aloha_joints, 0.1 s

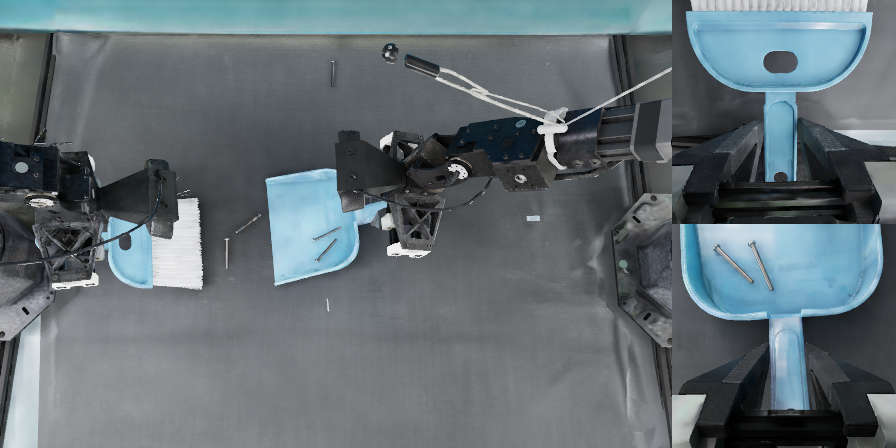R joints -14 12 32 21 25 -34, 74 -55 44, -3 41 -91, 100 6 -1, 23. L joints 8 -22 54 0 68 -1, 19 311 92, -3 19 -98, -99 -15 0, 24. Camera -171 -11 815, 28 1 -96, 1 -100 -1
[0.141, -0.378, 0.947, -0.004, 1.195, -0.012, 0.39, -0.237, 0.217, 0.555, 0.363, 0.429, -0.602, 0.37]

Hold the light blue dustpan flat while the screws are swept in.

[0.141, -0.378, 0.947, -0.004, 1.195, -0.012, 0.00, -0.234, 0.220, 0.557, 0.357, 0.433, -0.602, 0.00]
